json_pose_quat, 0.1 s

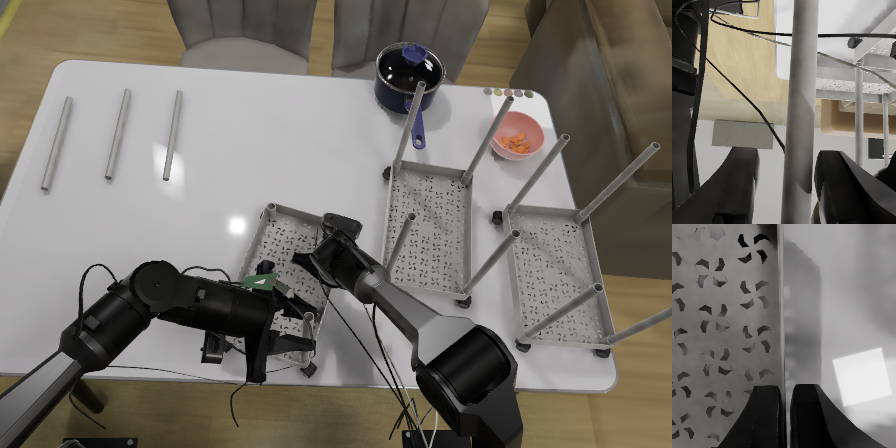R 357 -50 61, 23 -5 -97, -23 -97 -1, 2. L 192 -1 261, 1 -84 -55, 100 3 -2, 26. Camera -3 -2 919, 48 -4 -88, 5 -100 8
{"right": {"position": [0.357, -0.050, 0.061], "rotation": [0.011, 0.986, -0.115, 0.120], "gripper": 0.002}, "left": {"position": [0.192, -0.001, 0.261], "rotation": [0.333, 0.610, 0.635, -0.338], "gripper": 0.026}}

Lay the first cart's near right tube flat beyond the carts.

{"right": {"position": [0.354, -0.053, 0.056], "rotation": [0.026, 0.987, -0.114, 0.108], "gripper": 0.000}, "left": {"position": [0.198, -0.002, 0.266], "rotation": [0.343, 0.607, 0.637, -0.329], "gripper": 0.000}}
